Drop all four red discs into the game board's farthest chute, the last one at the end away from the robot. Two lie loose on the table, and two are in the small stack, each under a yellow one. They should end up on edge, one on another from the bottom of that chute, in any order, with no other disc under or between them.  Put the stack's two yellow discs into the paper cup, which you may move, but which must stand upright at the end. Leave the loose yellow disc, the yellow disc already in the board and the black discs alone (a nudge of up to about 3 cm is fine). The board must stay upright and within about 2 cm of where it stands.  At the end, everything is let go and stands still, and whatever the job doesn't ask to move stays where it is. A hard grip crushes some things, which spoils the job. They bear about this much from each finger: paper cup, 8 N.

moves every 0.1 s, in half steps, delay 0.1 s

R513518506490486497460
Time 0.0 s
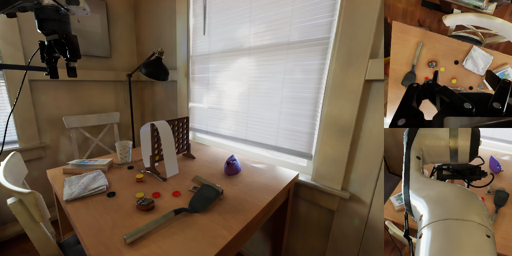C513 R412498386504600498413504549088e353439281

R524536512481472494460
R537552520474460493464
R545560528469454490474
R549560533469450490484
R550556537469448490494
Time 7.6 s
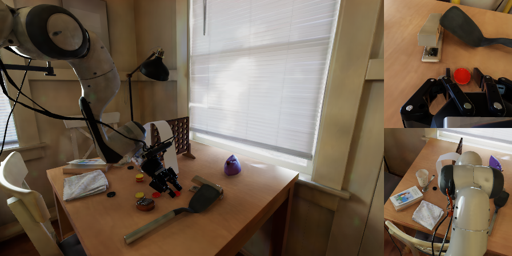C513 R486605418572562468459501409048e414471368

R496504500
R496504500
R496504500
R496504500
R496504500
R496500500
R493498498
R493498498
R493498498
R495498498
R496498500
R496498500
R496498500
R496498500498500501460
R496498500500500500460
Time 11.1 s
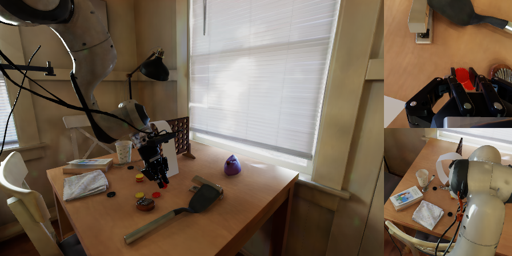C513 R471597420539590481454501411031e417456352

R440480510523494545490
R440480512523494545490
R440480512525494544490
R441480513525494544490
R443482513525494544490
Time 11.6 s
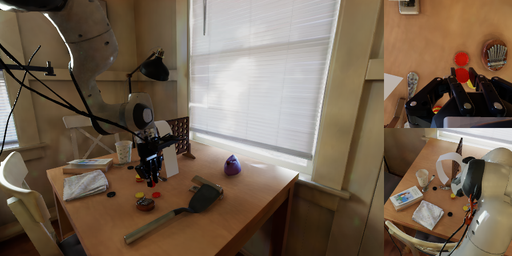C513 R460596421509599495453500412031e421453342

R443482513527494543490
R442484517527494543490
R441490520527494545490
R443494523530496546490
R441498524528496547490
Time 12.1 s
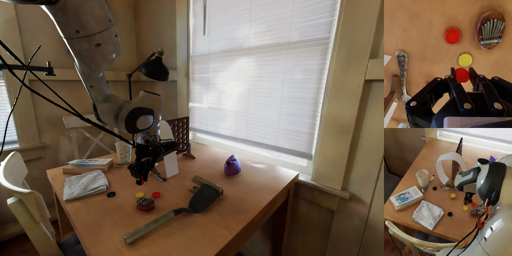C513 R448593421480598510452499412031e427453332

R441500526529496549490
R440504527529494549490
R443506530530494546490
R457504529525494538490
R472510528521496527490
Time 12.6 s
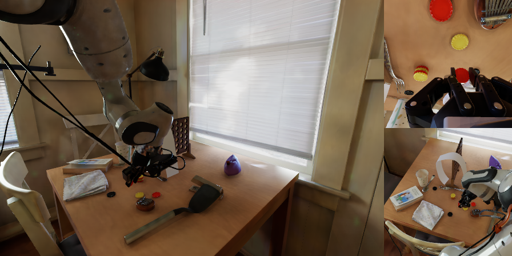C513 R438595421455586523452498413031e438460323

R484510527515496518490
R491510529514494514490
R498504529512494508490
R503504526509496507490
R506506523508496504490
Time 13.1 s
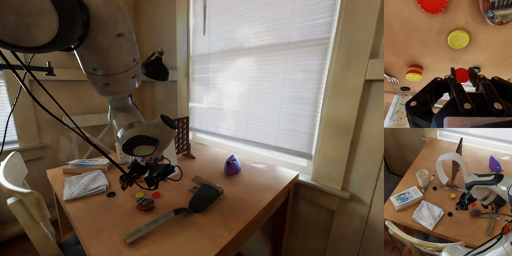C513 R433598422447580527452498413031e444467320

R510510522507496502490
R511514519507494502490
R513514519506494500490
R511510519506494500490
R512506521506494498490
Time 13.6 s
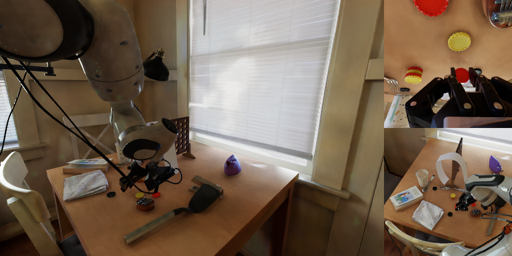C513 R433600422445579528451497413031e445470320

R512504521506494498490
R512502521506494498490
R512502521506494498490
R511502517504496499490
R506504511
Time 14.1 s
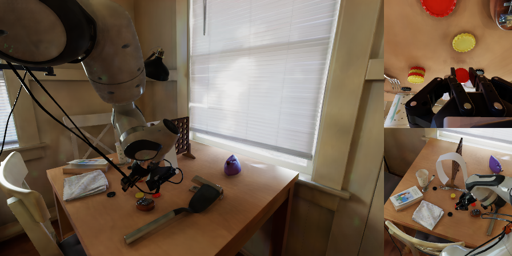C513 R434600424445578529452499412031e446471320

R501502504
hold
R499498496
R500498496
R500498496
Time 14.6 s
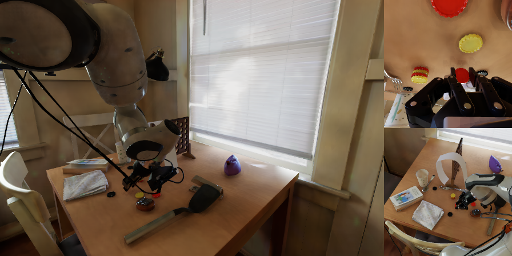C513 R434601425445578529453500412031e446472321

R500498496
R500498496
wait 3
R501502497
R501504497
R501506497
R499508498
R497506499
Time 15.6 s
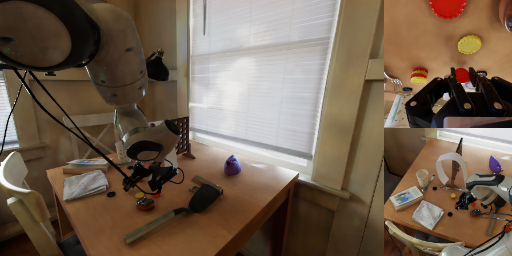C513 R435601425445578529453500412031e446472321

R498506501
R496506501
R496504501
R496504501
R496504501
R496504501502498499517
R498504501502498499517
R499504503502500499517
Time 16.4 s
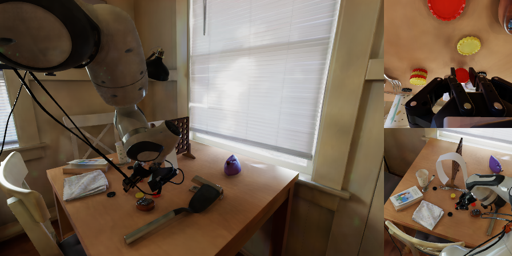C513 R434602424445578529453500412034e447472321

R501502502499500498510
hold
hold
hold
R503500501
hold
